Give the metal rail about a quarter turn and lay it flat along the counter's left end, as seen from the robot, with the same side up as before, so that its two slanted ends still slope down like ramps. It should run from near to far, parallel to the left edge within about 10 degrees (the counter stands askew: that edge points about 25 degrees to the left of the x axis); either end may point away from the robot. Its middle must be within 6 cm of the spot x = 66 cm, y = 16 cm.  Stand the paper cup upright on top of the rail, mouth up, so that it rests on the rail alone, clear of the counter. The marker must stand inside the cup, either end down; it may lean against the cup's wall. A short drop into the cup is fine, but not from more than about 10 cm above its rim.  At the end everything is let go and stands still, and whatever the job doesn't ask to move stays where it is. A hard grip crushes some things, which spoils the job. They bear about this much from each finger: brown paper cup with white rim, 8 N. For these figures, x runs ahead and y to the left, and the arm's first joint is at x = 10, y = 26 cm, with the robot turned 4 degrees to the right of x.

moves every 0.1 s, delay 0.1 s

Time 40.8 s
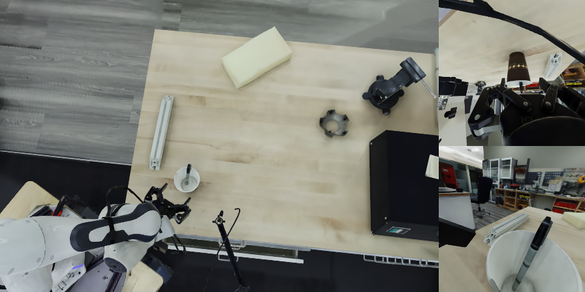C575 R466816298540564566414500552088e367689240

R514516521
R511513518
R509511516
R508509515
R508508514
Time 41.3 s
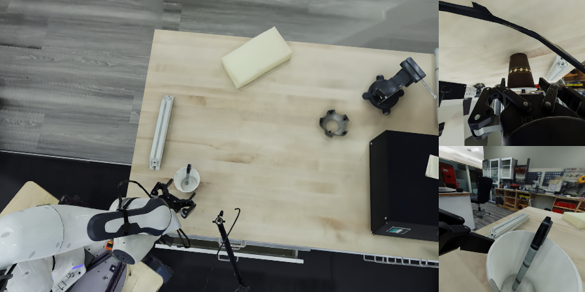C575 R469821302539564566414500551088e375690246

R507507514
R506507514
R506508514
R505507513
R504505511
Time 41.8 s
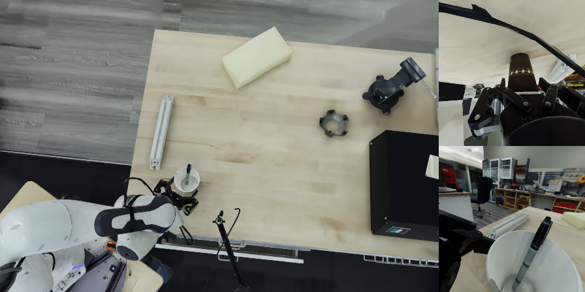C575 R471823304539564566414500551088e378691249

R503503509
R502501508
R501500508
R501500507
R500501504
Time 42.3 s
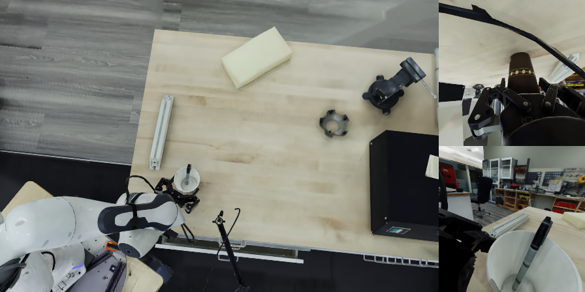C575 R472824307539564566414500551088e380691251

hold
R500501498
R501501497
R500500498
hold
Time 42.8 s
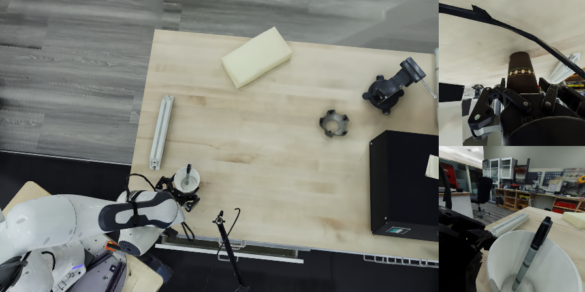C575 R472824307539565565414500552088e380692251

hold
hold
hold
R500499500500501500486
R500499500500501500486
R500499500500500500489
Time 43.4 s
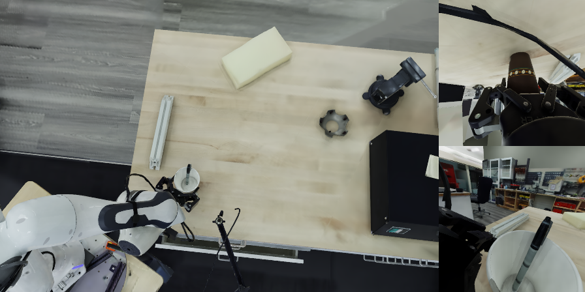C575 R472824307540565565415500552081e380692251

hold
hold
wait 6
R496490505500498500500
R493480510500497500500
R487466522501494500500
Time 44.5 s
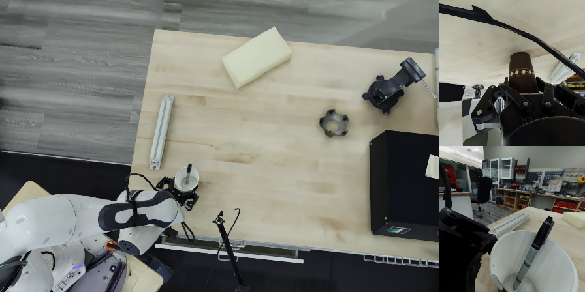C575 R472824307539565565414501551075e379691251

R481453533502492501500
R477455539502491501500
R474462541502491501500
R474472539501491502500
R473485538501492502500
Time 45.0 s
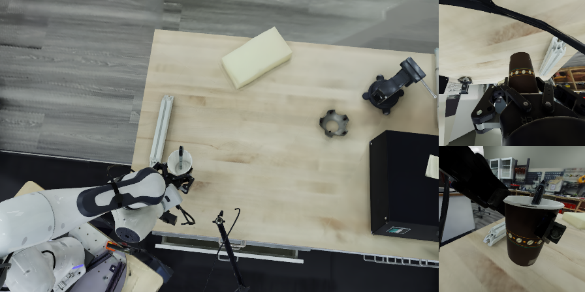C575 R466811321532564570408502540075e372689247

R474493538501492503500
R475498540501492502500
R477499541500492502500
R479501543500492502500
R480503544500492503500
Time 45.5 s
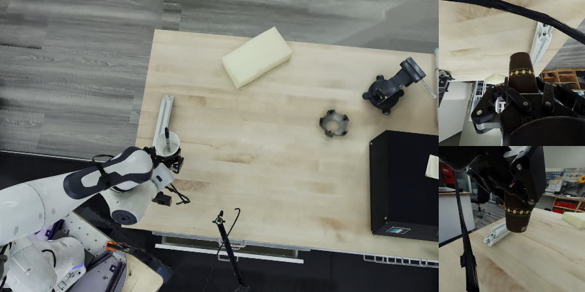C575 R456808336522564574404502527075e369689248

R482504543500493503500
R485505540500494503500
R488505535500495503500
R491505529500496503500
R494504523500497503500
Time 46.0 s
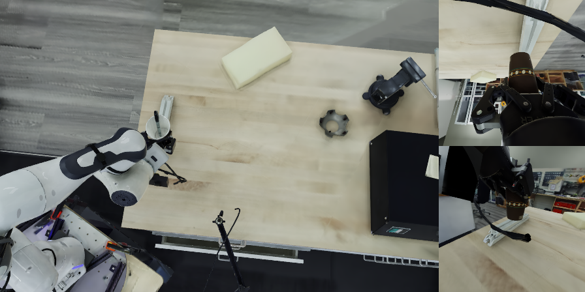C575 R448808350514564576401502517075e371690253

R496503519500498502500
R497503516500498502500
R497502515
R497502514500499503500
R498502513
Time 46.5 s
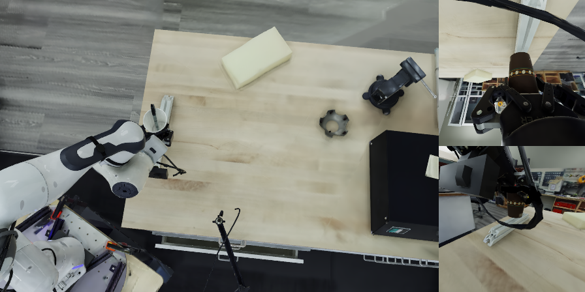C575 R445809355511564576401502513075e372691256

R498502513500499503500
R498503512
R499503510
R500503507
R501502505
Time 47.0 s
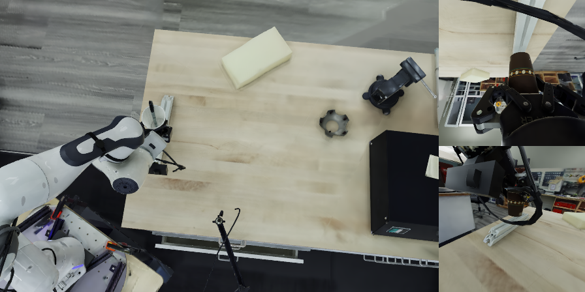C575 R444809358510564576401502511075e373691257

R501501504
R501501504
R501501504
R501501504
R500501503
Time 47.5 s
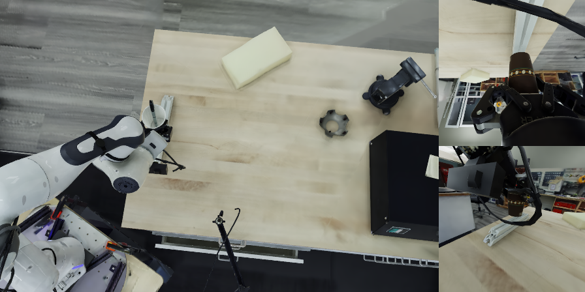C575 R444809359509564576401501512075e373691257

R500501502
hold
hold
hold
hold
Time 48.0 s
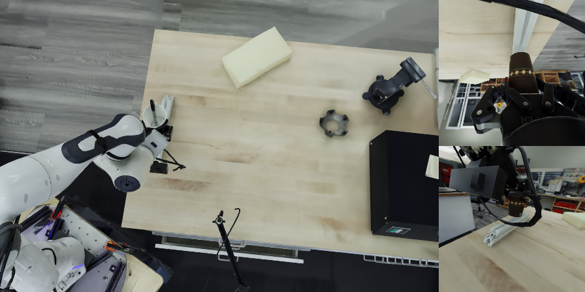C575 R444809359509565576401499512075e374691258

hold
R500504500
R501507500
R502510499
R503511499
R504509499
R505509500
R506509500
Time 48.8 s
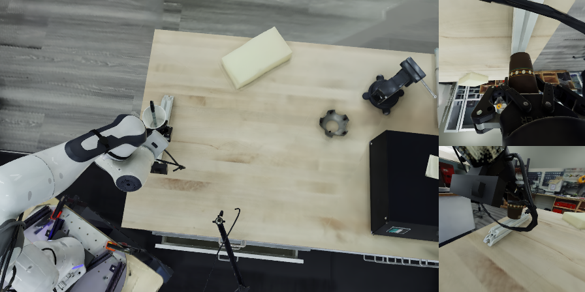C575 R443813359507566575401498512075e375692260

R506508500502500497500
R506505499502500497500
R506502499502500497500
R506501498
R506501498
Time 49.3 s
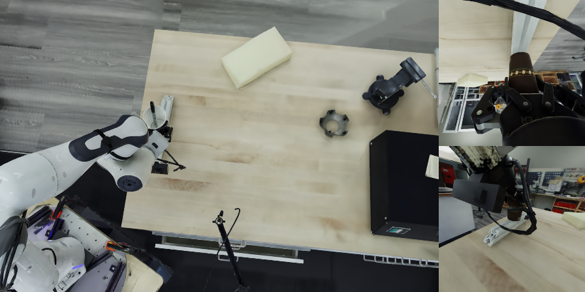C575 R443815360507565575401498511075e376692261

R506501498
R506501498
R504500499
R502500500
hold
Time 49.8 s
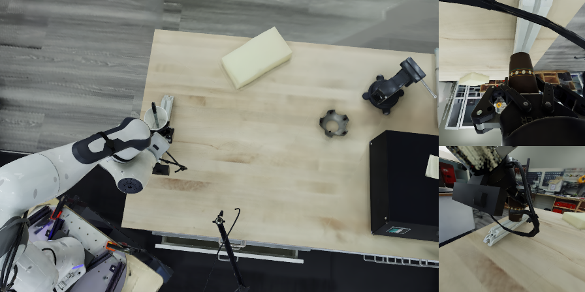C575 R445815359509564576401500511075e376693261

hold
hold
hold
R499500500500500501514
R499500500500500501514
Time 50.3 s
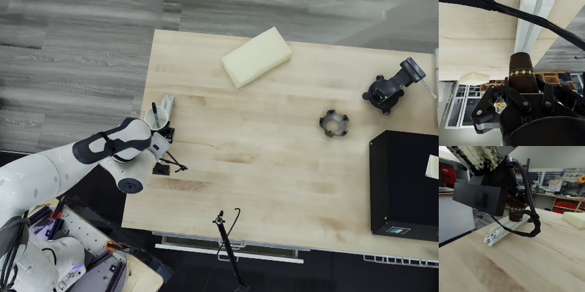C575 R445815359509564576401500511076e377693261

R499500500499500501511
hold
hold
hold
hold
hold
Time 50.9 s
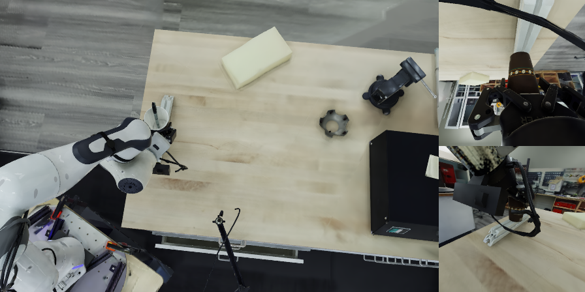C575 R445815359509564576401500511088e377693261

hold
hold
hold
R498500491
R496500482
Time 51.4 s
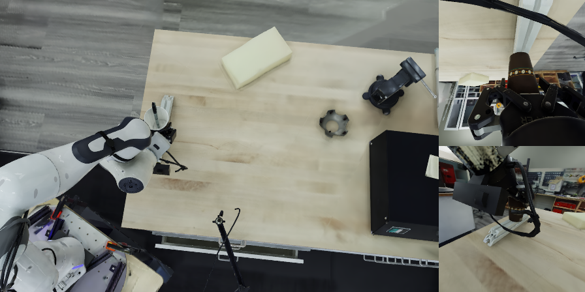C575 R445815359508564576401499511088e376693261

R495498470
R494494461
R493474455
R491455453
R489446458504500500500
